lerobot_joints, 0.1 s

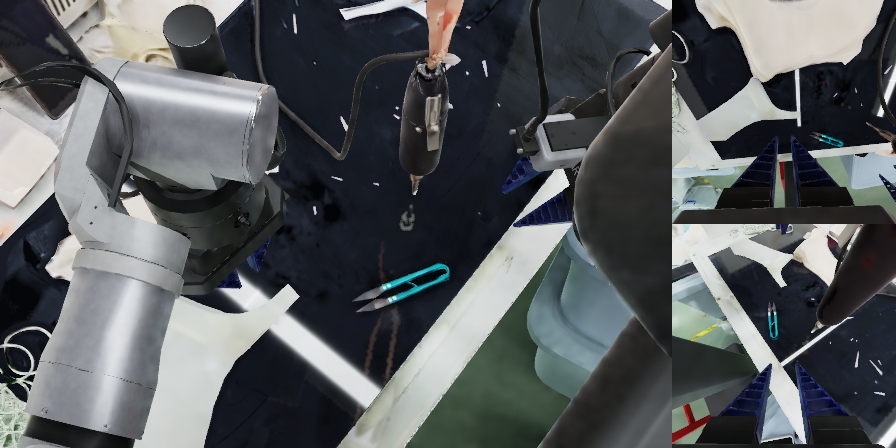R joints 27 -26 -14 -144 -62 81 -136, 212 -198 87, 38 53 -76, 81 -58 0, 37. L joints -74 27 -54 -81 71 98 31, 369 25 110, -4 -2 -100, -11 -99 2, 21. Camera 129 190 943, 23 -29 -93, -78 -62 0
{"right_j1.pos": 27.2, "right_j2.pos": -26.4, "right_j3.pos": -13.5, "right_j4.pos": -144.1, "right_j5.pos": -61.6, "right_j6.pos": 81.0, "right_j7.pos": -136.5, "right_grip.pos": 35, "left_j1.pos": -74.0, "left_j2.pos": 27.4, "left_j3.pos": -54.4, "left_j4.pos": -81.1, "left_j5.pos": 70.8, "left_j6.pos": 98.5, "left_j7.pos": 31.0, "left_grip.pos": 20}

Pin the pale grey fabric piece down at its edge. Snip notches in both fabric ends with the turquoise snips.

{"right_j1.pos": 23.6, "right_j2.pos": -25.9, "right_j3.pos": -5.7, "right_j4.pos": -144.4, "right_j5.pos": -55.5, "right_j6.pos": 81.2, "right_j7.pos": -134.0, "right_grip.pos": 35, "left_j1.pos": -76.7, "left_j2.pos": 19.9, "left_j3.pos": -56.1, "left_j4.pos": -67.9, "left_j5.pos": 72.1, "left_j6.pos": 97.7, "left_j7.pos": 34.1, "left_grip.pos": 20}
